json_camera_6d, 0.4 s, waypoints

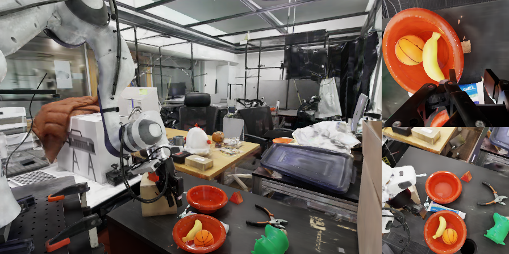R -57 278 732, 29 96 -7, -68 25 69, 42. Camera 525, -2 -98 -21
{"arm": {"position": [-0.057, 0.278, 0.732], "rotation": [-0.679, 0.149, -0.719, -0.677, 0.254, 0.691], "gripper": 0.042}}

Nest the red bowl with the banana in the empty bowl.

{"arm": {"position": [-0.036, 0.313, 0.728], "rotation": [-0.683, 0.157, -0.714, -0.671, 0.253, 0.697], "gripper": 0.041}}
